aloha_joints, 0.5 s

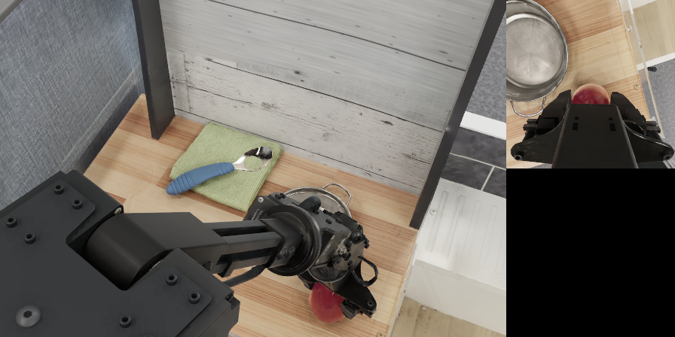R joints -16 7 42 0 27 0, 266 -82 42, 21 -9 -97, -31 -95 2, 39. Camera -20 -119 625, 55 24 -80, 40 -92 0
[-0.286, 0.115, 0.731, 0.008, 0.469, 0.002, 0.77]

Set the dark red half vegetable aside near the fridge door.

[-0.297, 0.153, 0.779, 0.021, 0.386, -0.005, 0.00]
